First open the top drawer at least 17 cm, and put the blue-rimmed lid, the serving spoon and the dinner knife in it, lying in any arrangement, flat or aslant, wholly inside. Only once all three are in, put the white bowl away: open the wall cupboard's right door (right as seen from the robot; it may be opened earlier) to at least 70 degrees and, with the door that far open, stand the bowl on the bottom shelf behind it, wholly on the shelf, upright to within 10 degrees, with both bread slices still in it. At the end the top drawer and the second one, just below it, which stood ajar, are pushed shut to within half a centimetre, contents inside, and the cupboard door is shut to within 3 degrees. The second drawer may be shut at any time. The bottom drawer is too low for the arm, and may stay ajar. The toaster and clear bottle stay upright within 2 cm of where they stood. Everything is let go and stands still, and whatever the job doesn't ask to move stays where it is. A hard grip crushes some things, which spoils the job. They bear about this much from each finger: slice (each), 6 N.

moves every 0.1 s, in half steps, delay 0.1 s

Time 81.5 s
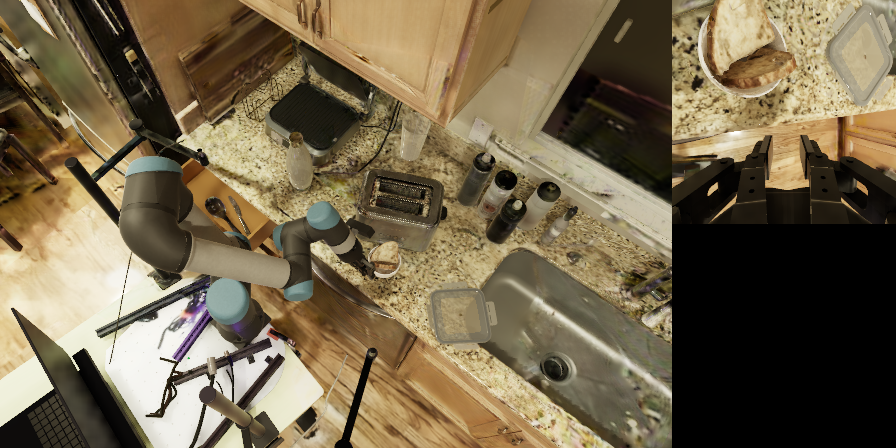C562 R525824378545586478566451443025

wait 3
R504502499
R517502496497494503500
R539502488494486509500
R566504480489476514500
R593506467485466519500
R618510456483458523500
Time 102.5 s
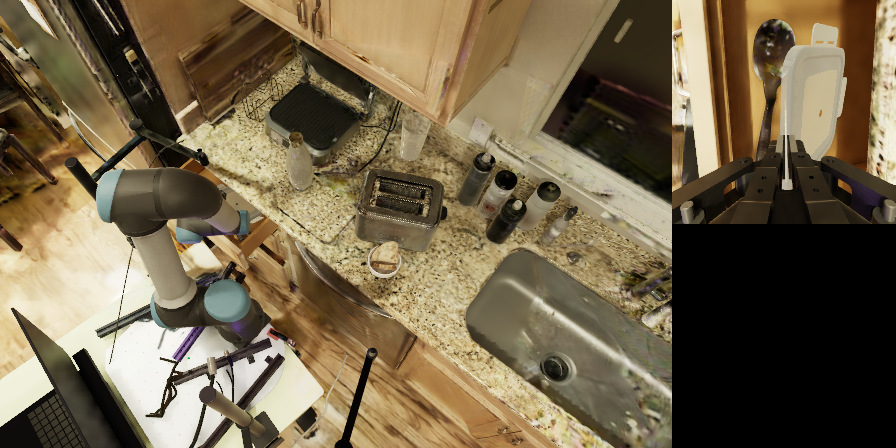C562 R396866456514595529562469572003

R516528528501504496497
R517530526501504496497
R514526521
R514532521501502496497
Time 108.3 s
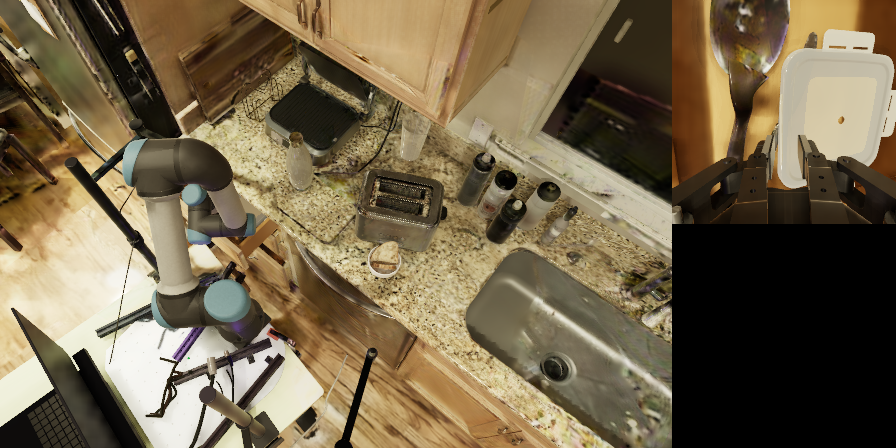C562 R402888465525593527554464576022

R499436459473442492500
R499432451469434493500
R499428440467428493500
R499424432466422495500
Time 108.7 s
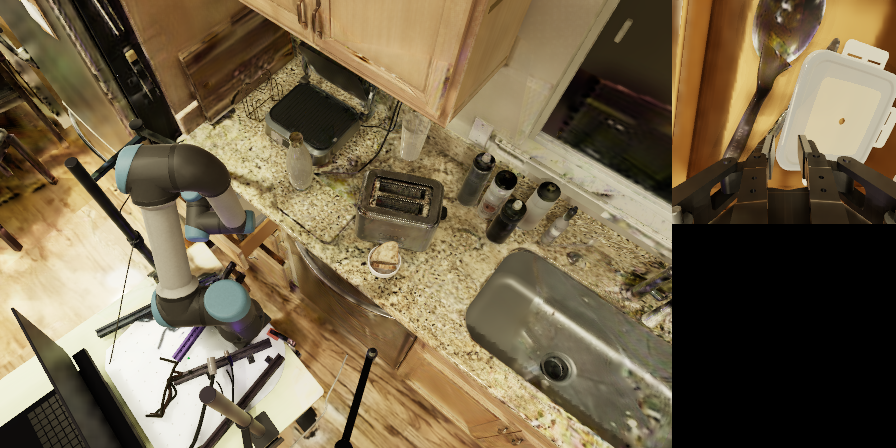C562 R402881461522595522533472590022

R498424424466418497500
R496424415466416499500
R496428409465414500500
R493430404467414503500
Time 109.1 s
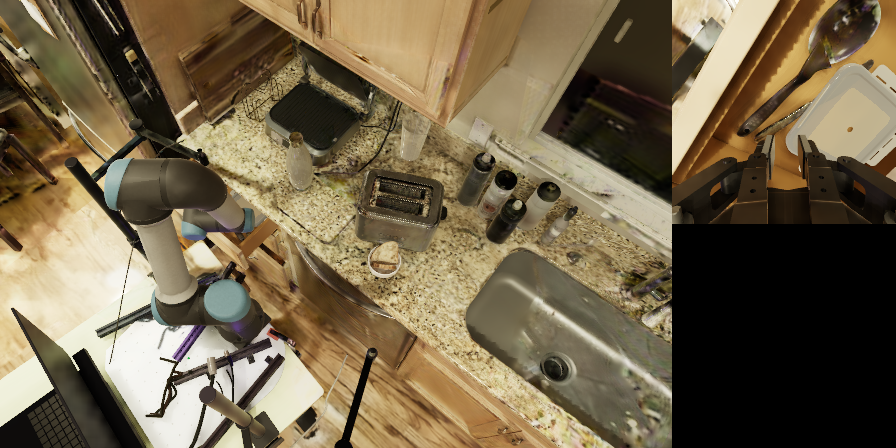C562 R402873452518597514501485599022

R491436400469414503500
R489440399470416506500
R489446399474418507500
R489452401475424509500
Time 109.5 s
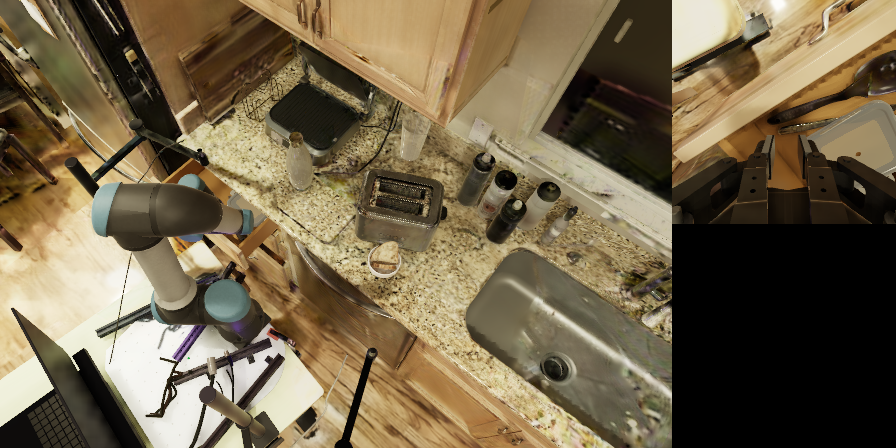C562 R401865440513599506466499594022

R490458408477428509500
R488464413479436510500
R489470422483442511500
R490476432486452509500
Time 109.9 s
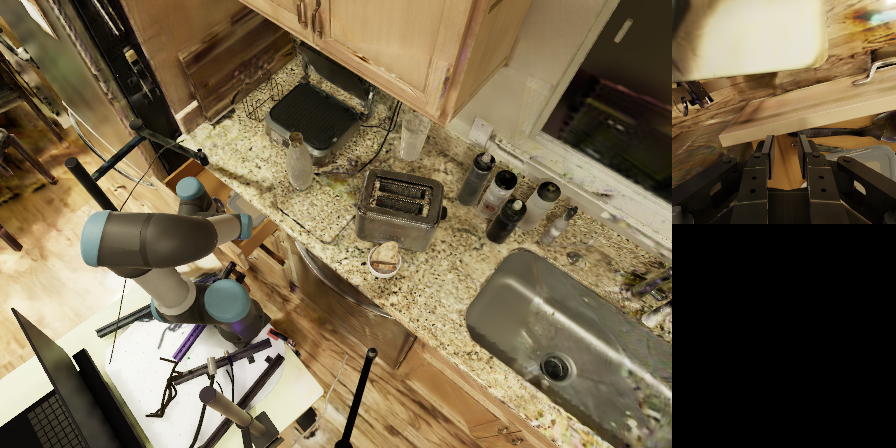C562 R399860429509600500439506579022

R492482445490462508500
R495488460493472505500
R497492475495482503500
R499496485498490502500
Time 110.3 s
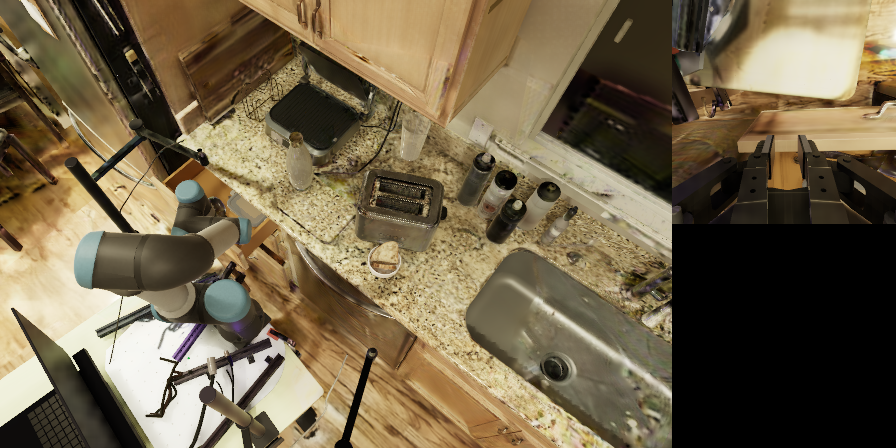C562 R398857422506600496426507567022

R500498492
R499500496
hold
hold
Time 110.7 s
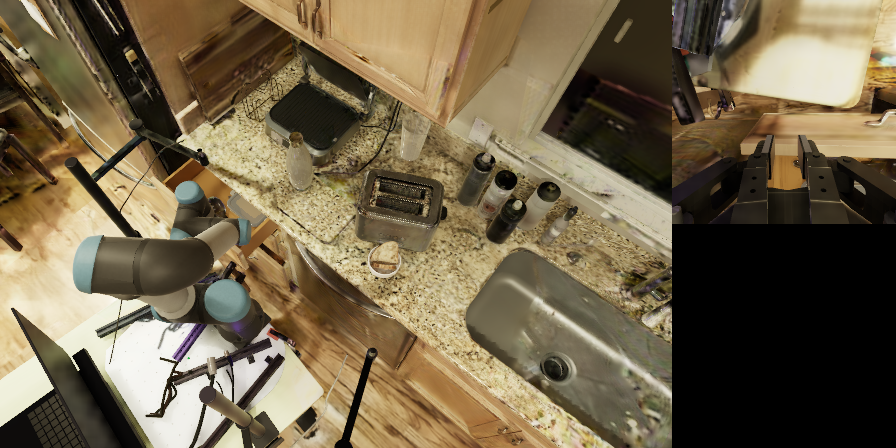C562 R398857421506600495424508564022

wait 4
R500508502
R500516502
R500524500
R498532500
R498534498
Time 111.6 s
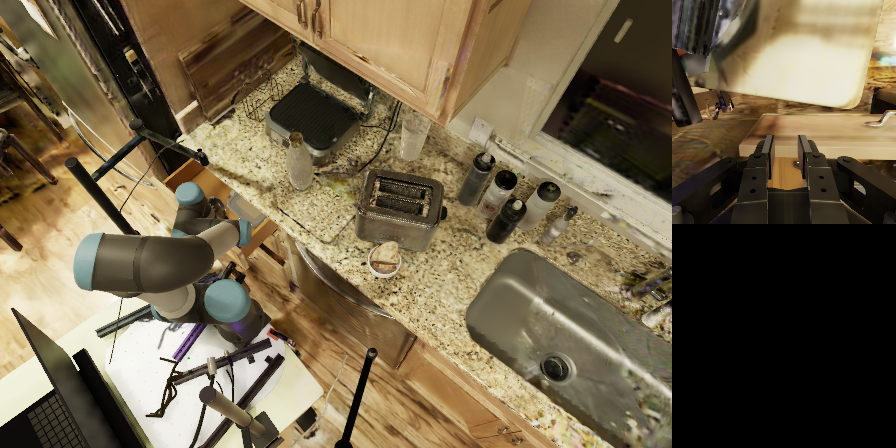C562 R398858421506600496424507564022

R498536498
R498538498
R498538498
R496538499
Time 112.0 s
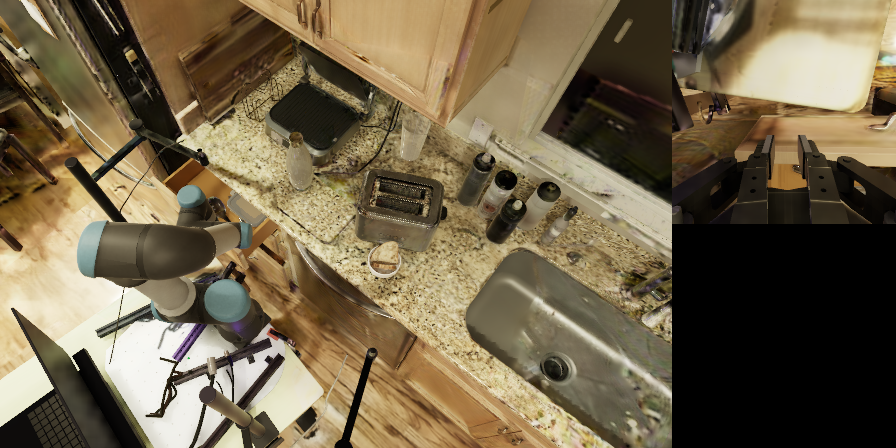C562 R398862421506600496424507564022

R496538499
R497538497
R497538497
R497538497
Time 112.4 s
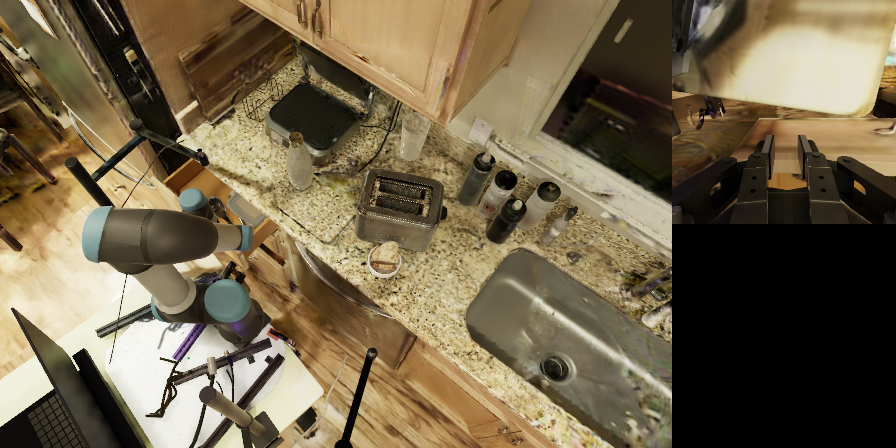C562 R398867421506600496424507564022

R497538497
R497530497
R497522497
R505518507501504496506
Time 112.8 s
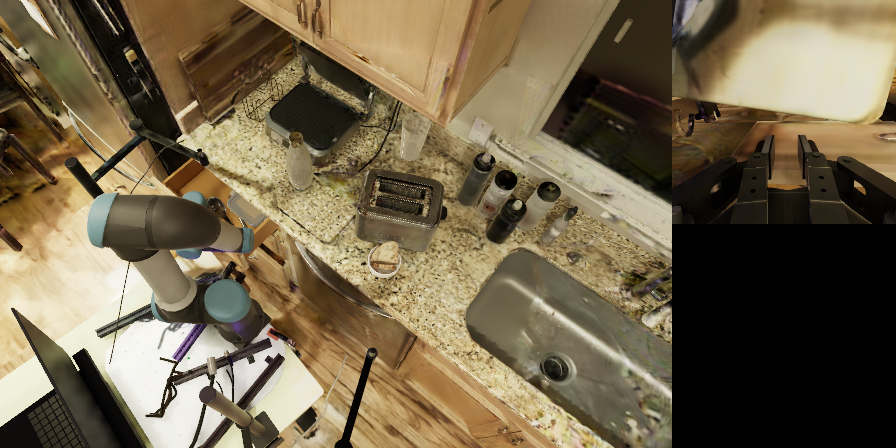C562 R398871421506600496424507564022

R513518515502508490506
R520518523503512486506
R518514522503510486506
R521514527503510484509
